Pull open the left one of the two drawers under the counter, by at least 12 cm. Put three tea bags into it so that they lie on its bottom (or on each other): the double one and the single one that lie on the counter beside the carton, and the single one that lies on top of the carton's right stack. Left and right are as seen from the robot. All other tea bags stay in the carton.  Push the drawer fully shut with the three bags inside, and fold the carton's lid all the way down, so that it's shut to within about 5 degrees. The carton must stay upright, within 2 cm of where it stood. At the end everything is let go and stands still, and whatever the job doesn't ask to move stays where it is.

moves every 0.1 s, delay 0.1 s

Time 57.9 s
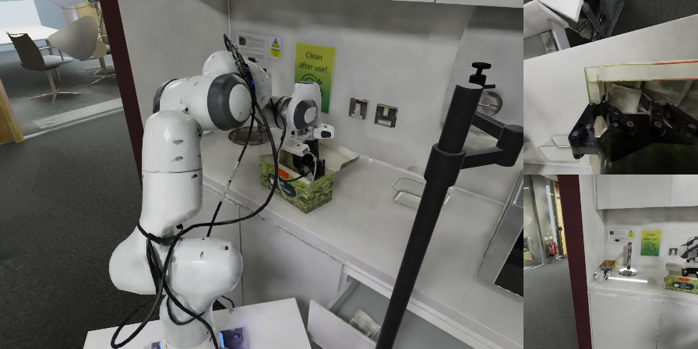C532 R540665500508599489440513579071e468560415

R500512502502500501500
R500511504503500502500
R499510504505500504500
R499510503507500506500
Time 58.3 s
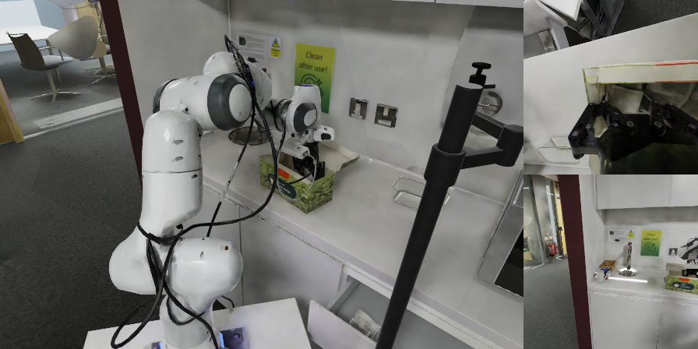C532 R540666500508599490441513579071e468560415

R499510502506500506500
R499510501504499505500
R499509500502499504500
R499509500502498504500
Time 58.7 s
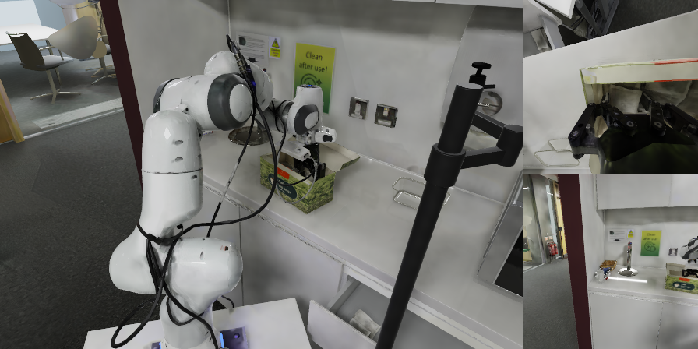C532 R540667500506600494441509581070e469560414

R498509500502498504500
R499509500501499503500
R499508500
R499508499
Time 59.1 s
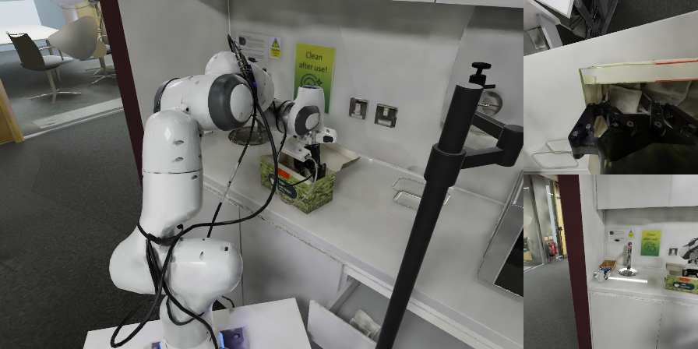C532 R540667500505600495441507580070e469560414

R499508499
R499508499500499502460
R499508499500499502460
R499508499500499502460
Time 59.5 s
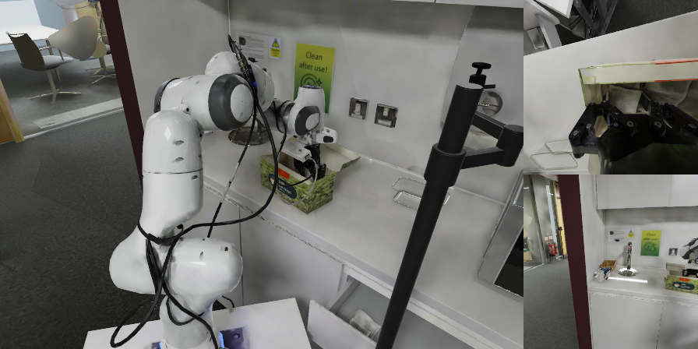C532 R540667500504600496441506580064e469560414

R498510499499499501460
R498509500499499501460
R498509500499499501460
R498509500499499501460
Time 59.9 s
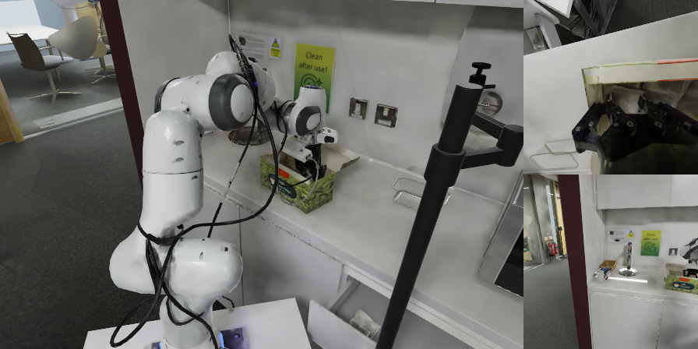C532 R541667500504600496441505580055e469559413

R498509500
R498509500
R498509500
R498509500
R498509500
R498509500
R498509500
R498509500
R498509500
R498509500
R498509500
R498509500
R495501503
R493493505
R491483508
R489474510
R489456510
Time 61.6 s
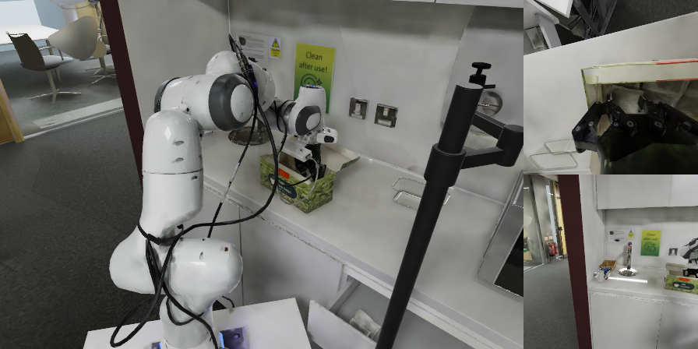C532 R540666501504600497440505580054e469559413

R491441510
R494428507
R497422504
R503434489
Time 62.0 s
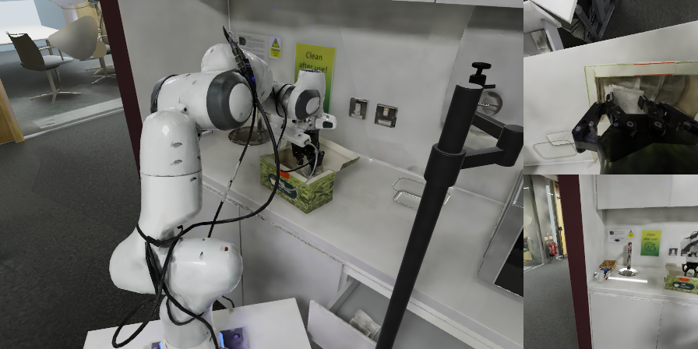C532 R537652503502600498439503579054e469557409

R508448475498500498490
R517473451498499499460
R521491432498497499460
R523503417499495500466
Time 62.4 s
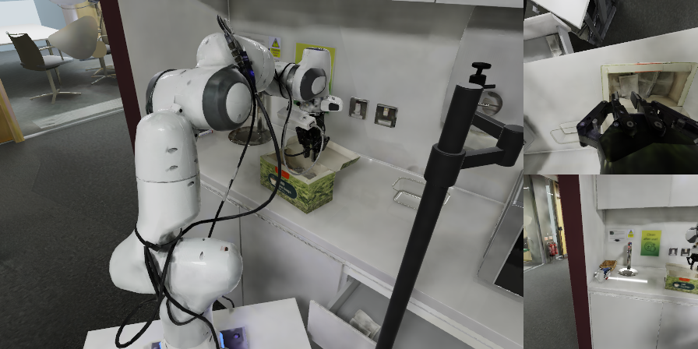C532 R541639496503600498439503579031e469553402

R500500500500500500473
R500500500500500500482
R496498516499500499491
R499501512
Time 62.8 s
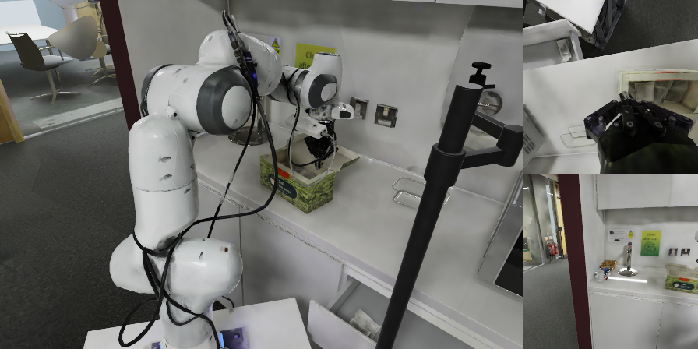C532 R544640485501600497437503578000e469550394

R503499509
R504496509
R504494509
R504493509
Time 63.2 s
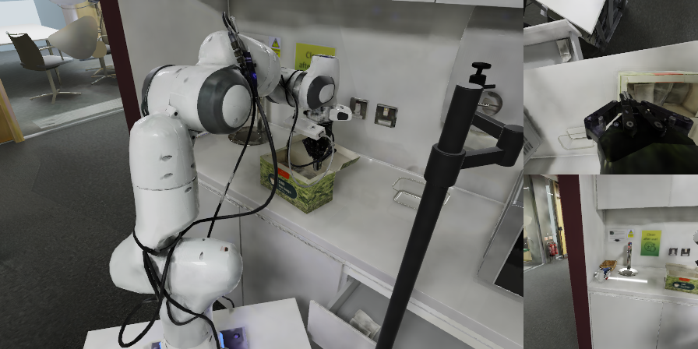C532 R543641485501600496437504578000e469551395

R503495508
R502497505
R500499502
hold
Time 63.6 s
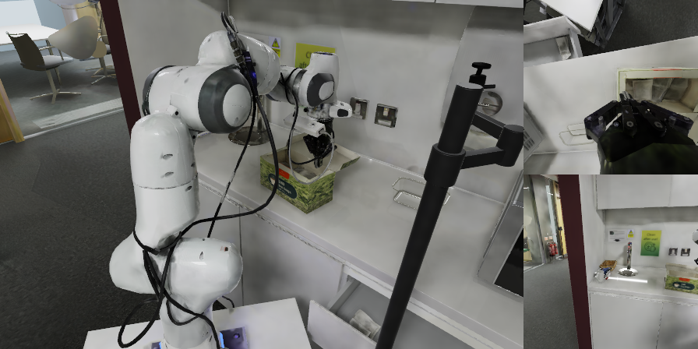C532 R544640487503600496438505578000e469551397

R499499498
R499499498
R499499498
hold
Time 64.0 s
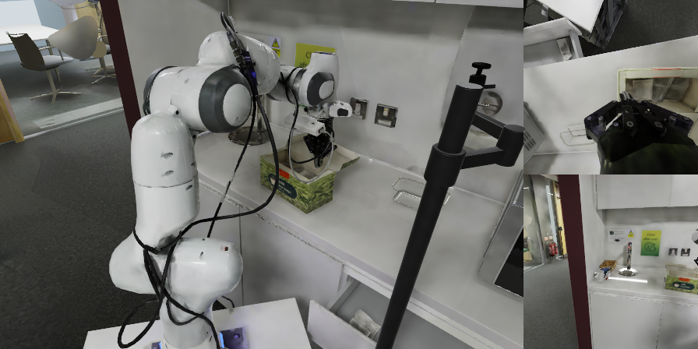C532 R545640487503600495438505579000e469552398

hold
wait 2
R496503508501498500540
R493507517501496500540
R488513532502493501540
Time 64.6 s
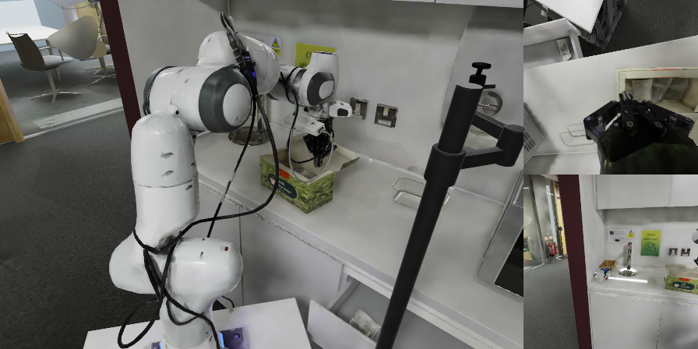C532 R544640488502600496438505579007e469552398

R487519544502490500540
R490522548502489500540
R493523548502489499540
R498519539501491499540
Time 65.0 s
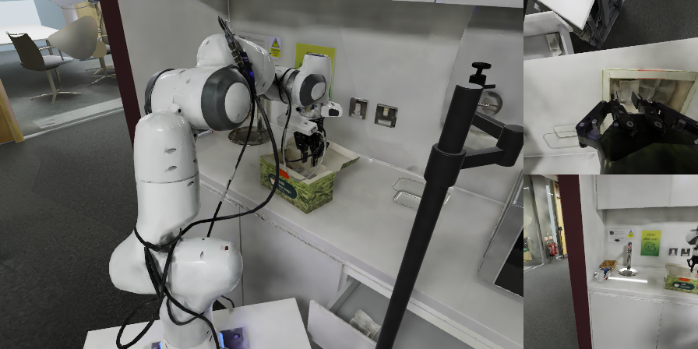C532 R537643498500600497433502575041e468554404

R501514531501492499532
R505508520501494499523
R506504513502496499515
R507502507502497499506
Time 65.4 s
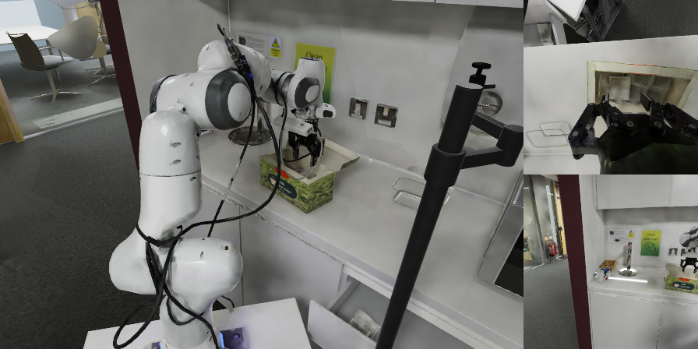C532 R536647506500600497430502571074e468558410

R506501505502497499500
R506501504502497499500
R506502503501497499500
R506502503
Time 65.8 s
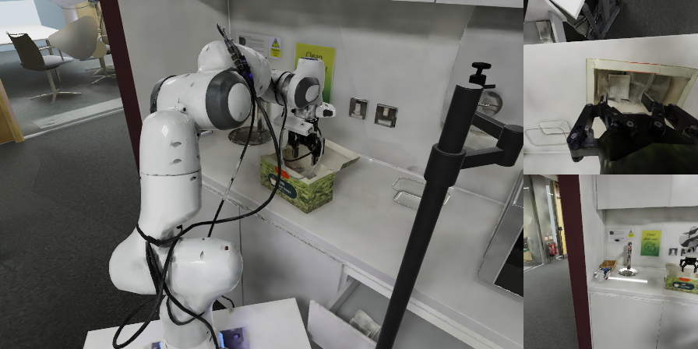C532 R536647507501600498429502571077e468558411

R505502502
R503502502
R501501502
hold
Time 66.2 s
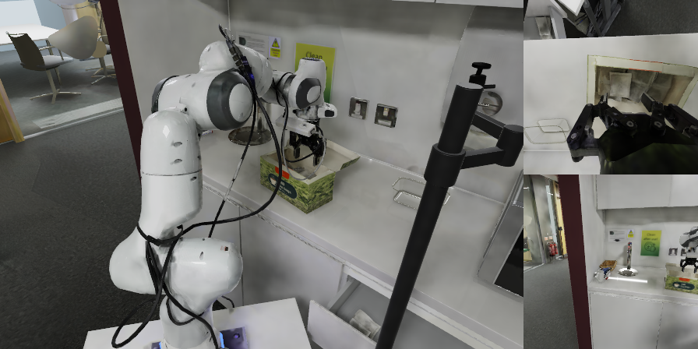C532 R537648507501600498428502569077e469558411

hold
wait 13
R498509494504500504500
R497519489507500508500
R495526488509499509500
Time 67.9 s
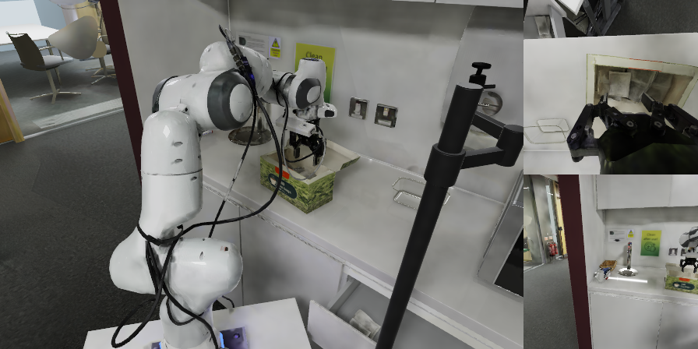C532 R537648507500600499428501569077e469558412

R495530487508499509500
R492526491507499506500
R490523495505499504500
R490514498504498502500
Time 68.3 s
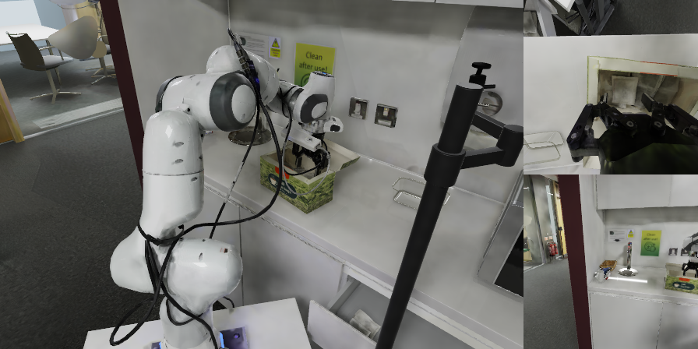C532 R538657504494600504429493570077e471558411

R491507499503498501500
R494503500503499501500
R495501500503499501500
R495501500503499501500
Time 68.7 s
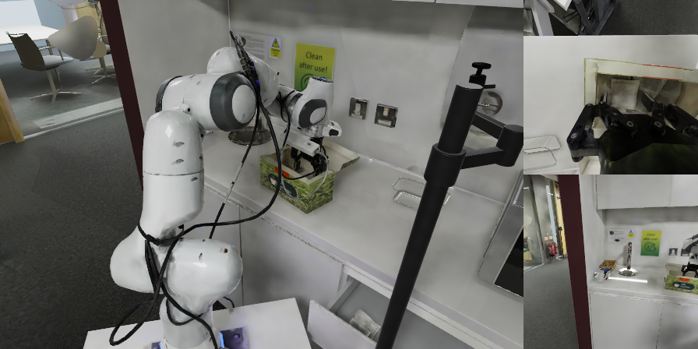C532 R537660504493600504428492569077e470558411

R495501499503499501500
R495500499503499501500
R496499498
R497498498
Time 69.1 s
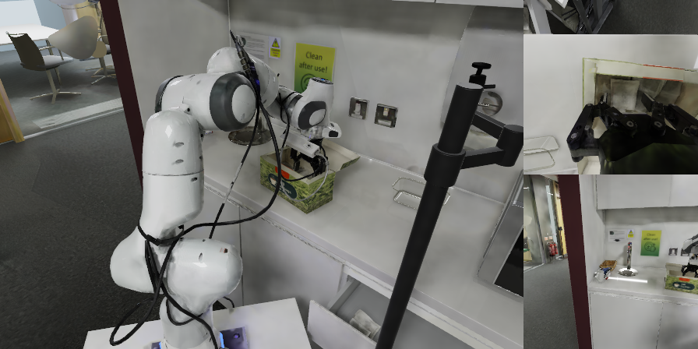C532 R537660504493600506428490569077e470558411

R498498499
hold
hold
hold
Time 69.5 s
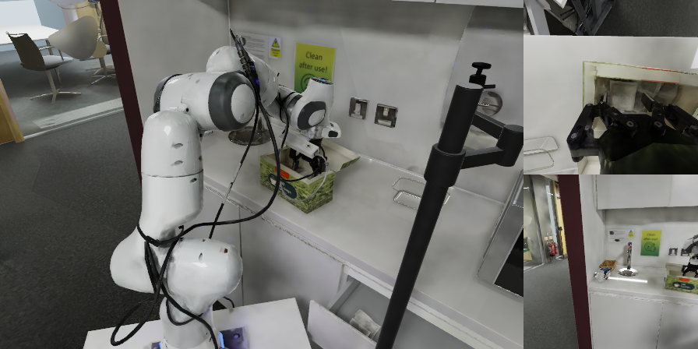C532 R536659504492599508428489568077e470557409

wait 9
R501504501
R501508501
R501511501
R501513501
R500513501
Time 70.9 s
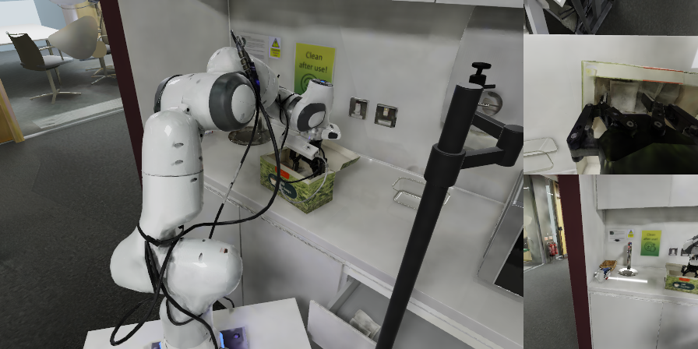C532 R536661504492599507428489568077e470558410

R500513500
R500512500
R500512500
R500508500
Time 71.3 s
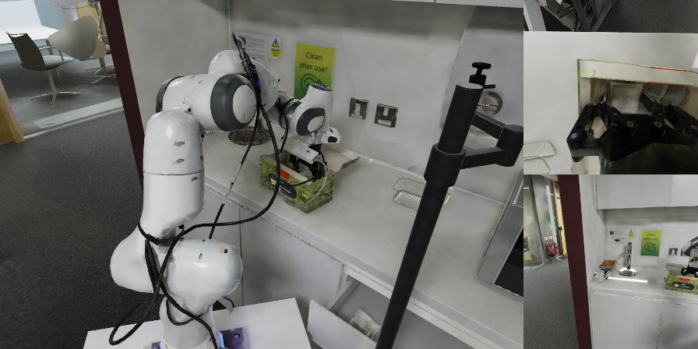C532 R536665504492599507428489568077e471559412

R499505499
R499502499
R499502499
R499502499
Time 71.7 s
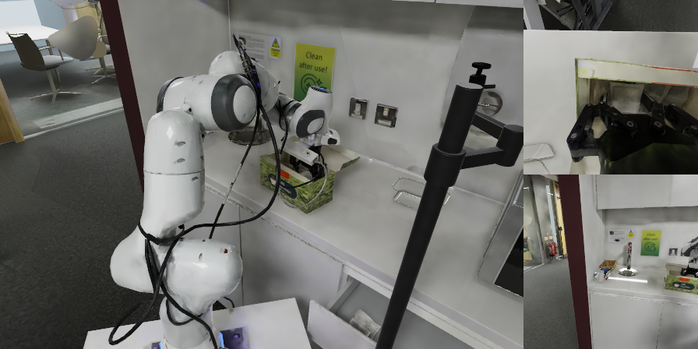C532 R536666505492599507428489568077e471559412

R499502499
R499502499
R499502499
R499502499500500500460
R499502499500500500460
R499502499500500500460
R496504500499500501460
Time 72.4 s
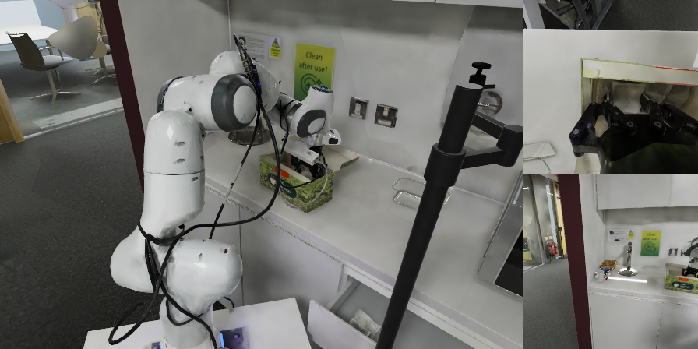C532 R537666504493599508428489568061e471559412

R494505500499500501460
R493505501499500501460
R493505501499499501460
R493505501499499501460
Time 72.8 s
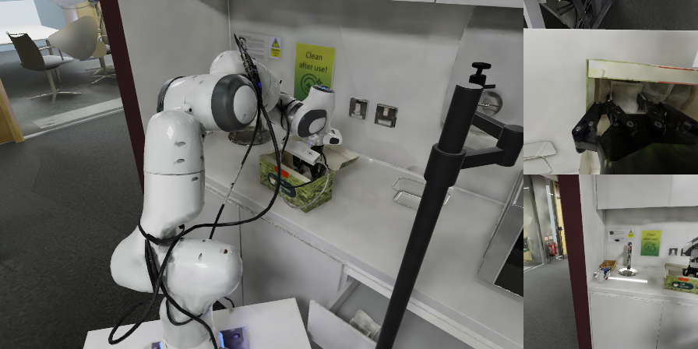C532 R538665504493599508428489569055e471559412

R493505501
R493505501
R493505501
R493505501
R493505501
R493505501
R493505501
R493505501
R493505501
R493505501
R493505501
R493505501
R494497501
R494488502
R495478502
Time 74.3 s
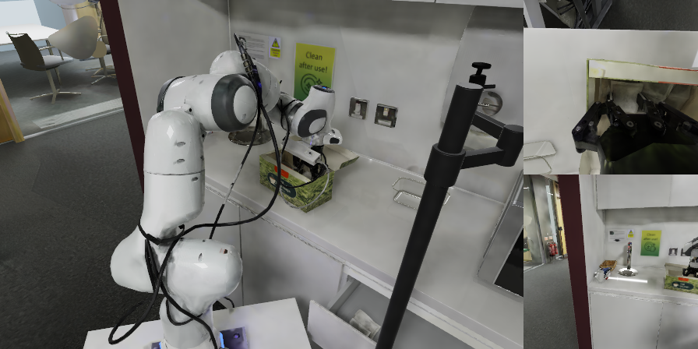C532 R538665504493599508428489568054e471559412

R495468503498500500490
R496450502497500499490
R497436499495501497490
R500428493494502496490
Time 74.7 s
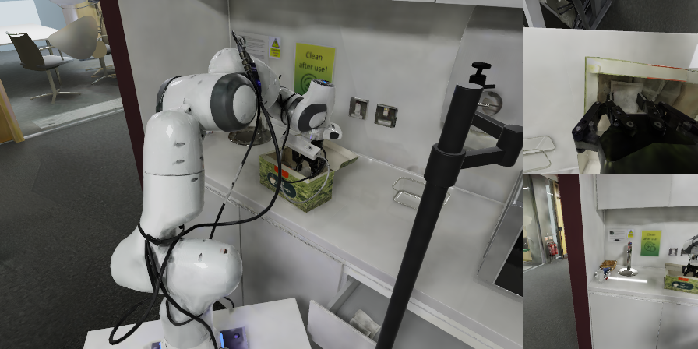C532 R537659506492599509427488567054e471558410

R502426489493502495490
R509444469493503495490
R516463451493503496490
R522484430494503497490
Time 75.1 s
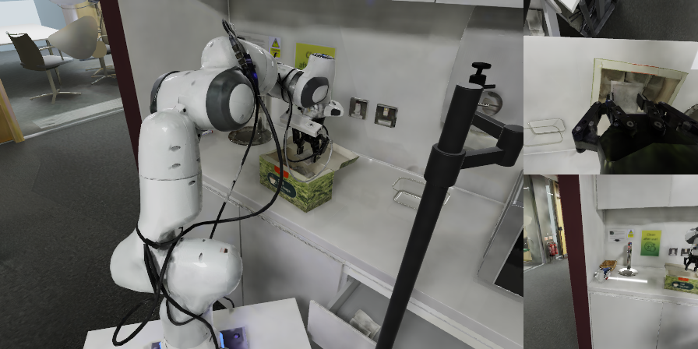C532 R538642503495600507425492566054e470555404

R524498416495503498490
R523504408496501498490
R522506406
R521506407
